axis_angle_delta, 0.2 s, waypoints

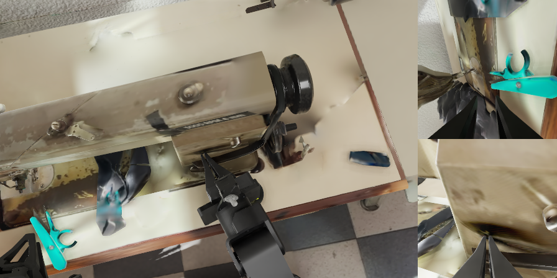R 488 -6 85, 94 27 -22, 28 -96 1, 3. L 409 307 57, 81 -4 -59, -58 7 -81, 23. Camera 371 13 677, 25 -5 -97, -19 -98 0

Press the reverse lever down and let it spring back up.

right position: -0.7 -0.2 -2.8; rotation: -0.17 0.98 -0.13 3.0; gripper: 1.8
left rotation: 0.40 0.72 -0.57 0.1; gripper: 2.4
